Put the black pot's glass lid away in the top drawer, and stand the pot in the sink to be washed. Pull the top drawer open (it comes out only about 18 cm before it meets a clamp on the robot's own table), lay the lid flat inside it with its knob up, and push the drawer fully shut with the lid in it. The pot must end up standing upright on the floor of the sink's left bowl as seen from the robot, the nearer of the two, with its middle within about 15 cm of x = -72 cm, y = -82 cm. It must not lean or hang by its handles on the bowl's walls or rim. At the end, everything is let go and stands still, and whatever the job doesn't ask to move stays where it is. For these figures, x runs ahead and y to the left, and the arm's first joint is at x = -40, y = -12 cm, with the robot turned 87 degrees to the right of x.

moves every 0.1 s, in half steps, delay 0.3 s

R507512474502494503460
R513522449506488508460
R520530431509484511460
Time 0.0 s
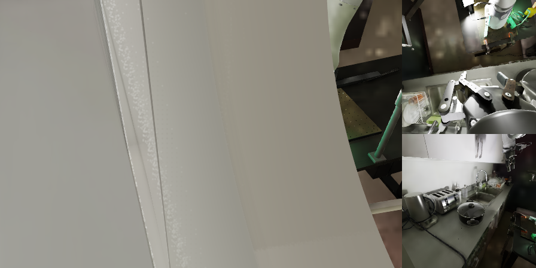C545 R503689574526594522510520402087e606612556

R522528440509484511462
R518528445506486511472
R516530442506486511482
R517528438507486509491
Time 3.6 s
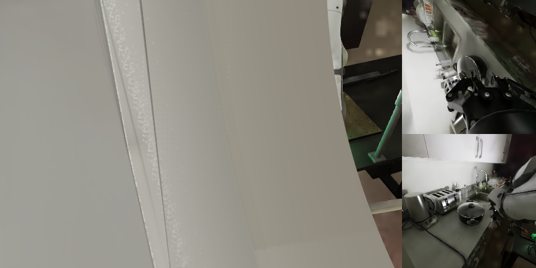C545 R535744463436565540554576465037e583619525

R517554464507482512500
R518556468507482512500
R521558468507484512500
R518558468506484511500
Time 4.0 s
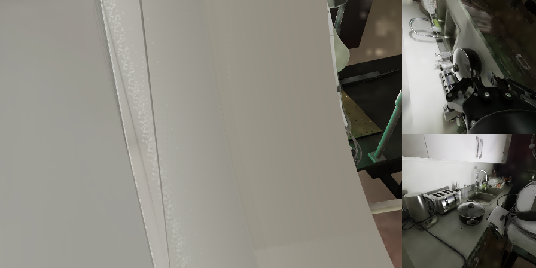C545 R539755456426557535552582477037e574628512

R518558468506484511500
R518558471507484512500
R518560471507484512500
R513564475507484512500
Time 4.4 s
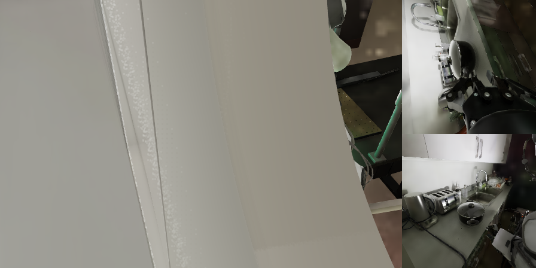C545 R544768450418550528548587487037e571639499

R507564477507484509500
R501566482507484509500
R498568484505486509500
R494562489505488509500
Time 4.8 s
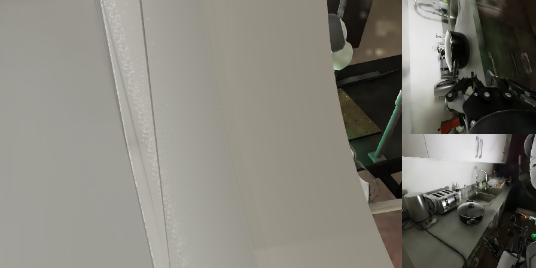C545 R547781445411542520542591498037e572652489

R493552491503490508500
R494538492502492506500
R496520495
R496516495501496502500
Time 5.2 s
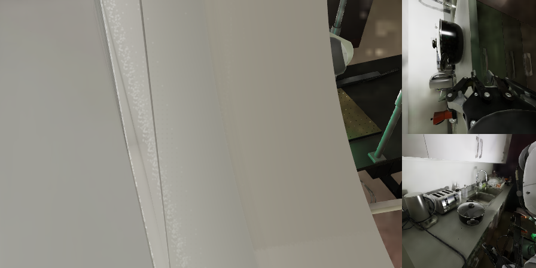C545 R546794443408536513537593506037e573663482

R496516495
R498522497501496502500
R498520497500496503500
R499514496
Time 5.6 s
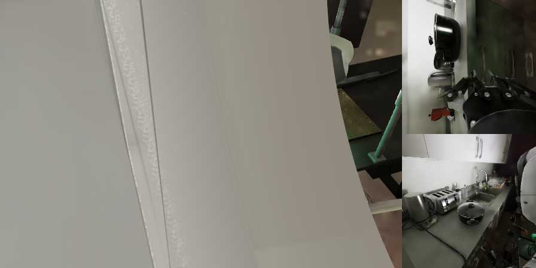C545 R545798443407535511535593508037e574668480

R498514497502498503500
R496514495
R496516495500496503500
R499508496
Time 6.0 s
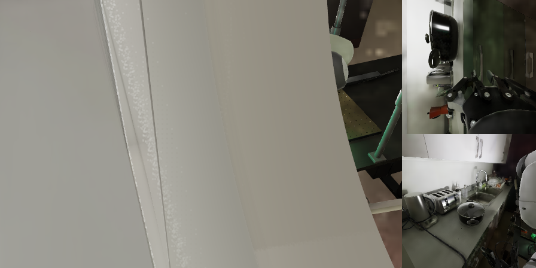C545 R545802443406533509534593510037e575671479

hold
hold
hold
hold
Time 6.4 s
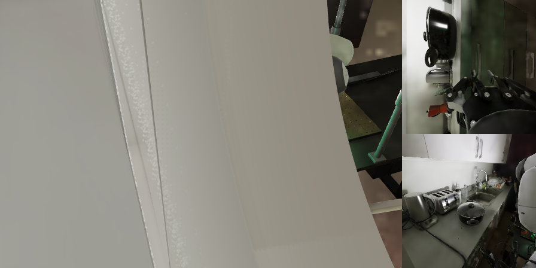C545 R545804442406532508533594510037e575673478

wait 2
R477512503
R455522505
R438532505
R440534504
R458522502502500499463
R474514500502500499463
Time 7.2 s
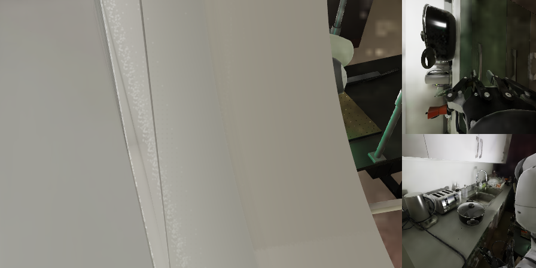C545 R537807443406532508533594510037e573675478

R490506497500500500466
R496504498501500502476
R500504500500500500486
R500504500500500500489
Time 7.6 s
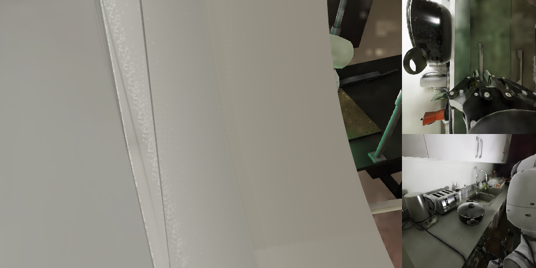C545 R531810443406533508533594510014e570677479

R515504503500500500489
R530504509500500500489
R556502517
R576502522
R583502524
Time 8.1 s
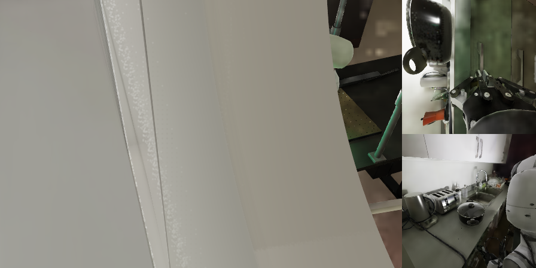C545 R532810444406532508533594510011e571677478

R576502522
R566502519
R563502519
R566502519
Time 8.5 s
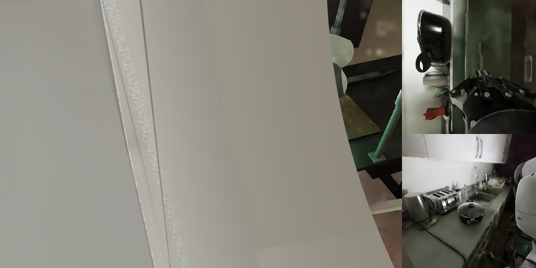C545 R547810448406532508533594510011e576677476

R573502522
R569502520
R556502517
R543502512
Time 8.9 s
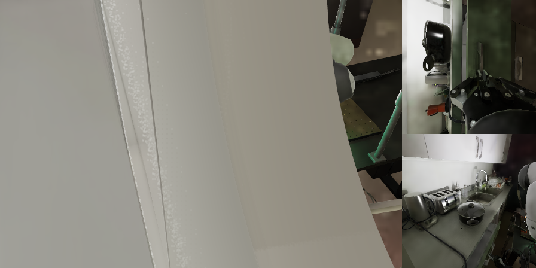C545 R559810452406532508533594510011e581679475

R521502507
R517502505
R519502505
R526502507
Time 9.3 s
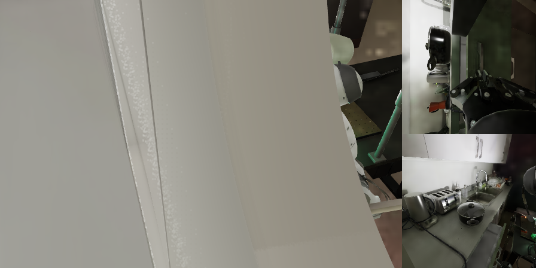C545 R567810454406532508533594510011e586680474

R527502509
R523502507
R517502505
R515502503
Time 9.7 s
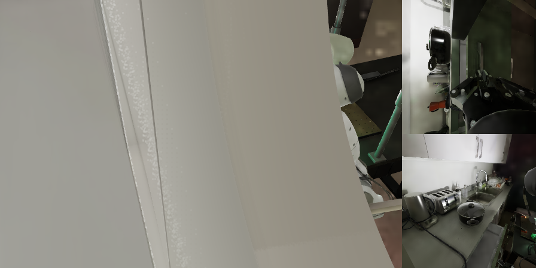C545 R571810455406532508533594510011e587680473

R517502505
R514502505
R510502503
R510502503
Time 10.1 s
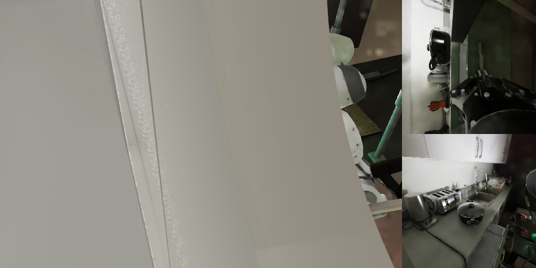C545 R573810456406532508533594510011e588680473

R510502503
R510502503
R510502503
R510502503
R510502503
R510502503
R510502503
R510502503
R510502503
R510502503
R510502503502500499526
R510502503502500499526
R511502501500500500525
R500498500498500501516
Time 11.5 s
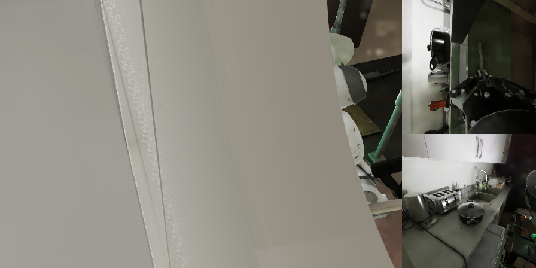C545 R573810456406532508532594510011e589681473

R524490499500500500507
R550480496
R545442493511492501500
R519412492522486503500
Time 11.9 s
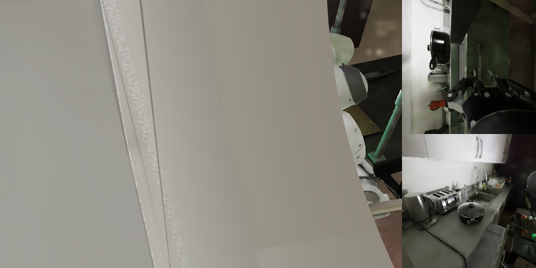C545 R576810456406533508533594510037e591680473

R489394496530482499500
R477394500532482498500
R464408506532480498538
R457420511533480500538
